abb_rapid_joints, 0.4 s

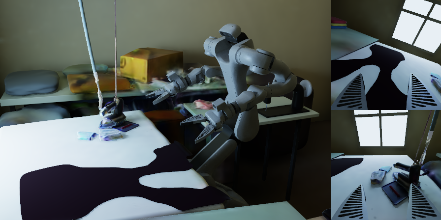R joints -143 5 9 -167 5 -25 6, 218 -265 175, 93 -1 -36, -2 -100 -1, 119. L joints 141 -18 -9 -168 -16 31 -12, 221 258 175, 94 0 -35, 11 -94 31, 119. Base. Camera 887 1570 820, -36 -87 -34, -92 38 0
T_ROB_R: MoveAbsJ [-143.2,5.0,8.9,-167.4,5.4,-25.0,6.3], vmax, fine, tool0;
T_ROB_R: g_MoveTo 118.7;
T_ROB_L: MoveAbsJ [140.7,-17.8,-9.0,-167.6,-16.4,30.5,-11.5], vmax, fine, tool0;
T_ROB_L: g_MoveTo 118.9;
Set_base [0.0,0.0,0.0];

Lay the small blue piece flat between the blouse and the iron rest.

T_ROB_L: g_MoveTo 119.5;
Set_base [16.0,11.9,0.0];
